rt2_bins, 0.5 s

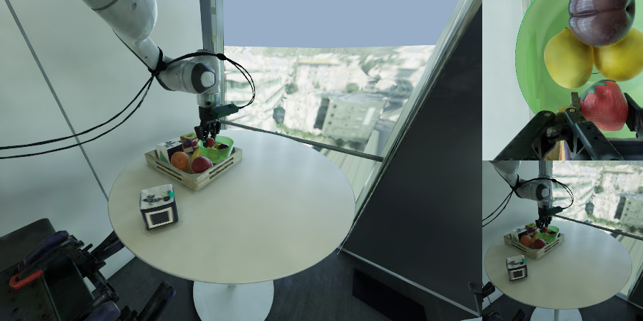R 722 133 72, -1 4 -100, -100 -2 1, 45. Camera 240 -365 377, 72 48 -50, 57 -82 3

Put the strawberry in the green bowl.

0 126 127 124 128 128 128 86
